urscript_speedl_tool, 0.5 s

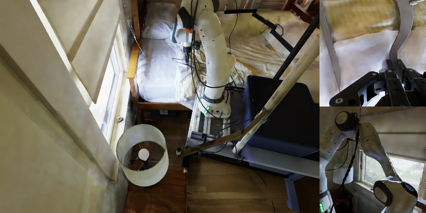R 244 912 1205, 9 97 -22, -15 -21 -97, 12. Camera 991, 0 78 62, 100 0 0

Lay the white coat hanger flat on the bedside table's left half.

speedl(in_tool([0.000, 0.045, -0.097, 0.00, 0.00, 0.00]), a=5)
rq_move(255)
